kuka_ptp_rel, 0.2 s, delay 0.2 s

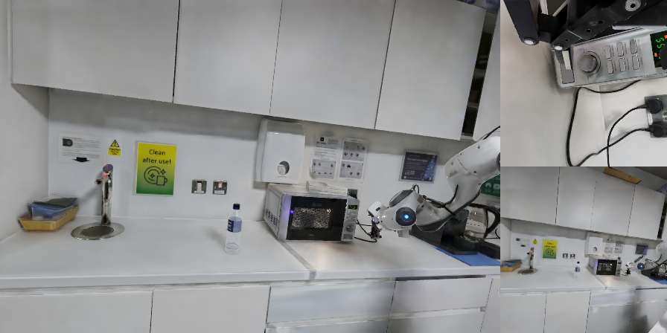R joints -6 -5 -6 -138 -127 152 52, 589 -170 155, 73 -55 -40, 32 -25 92, 87. Camera -115 962 509, 86 -50 -11, -49 -87 11

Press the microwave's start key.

PTP_REL {A1 0.15, A2 0.00, A3 -0.10, A4 -0.01, A5 0.08, A6 -0.06, A7 -0.06}
GRIP(87.6)
